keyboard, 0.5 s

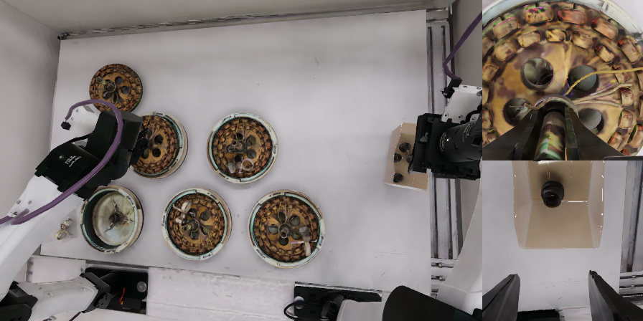R 258 571 31, 0 100 2, 99 1 -17, 45. L -381 583 104, -44 78 46, 63 -10 77, 13. Camera 698, -19 98 9, 98 19 0

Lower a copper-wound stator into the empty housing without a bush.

L> f8 k1 j1 x13
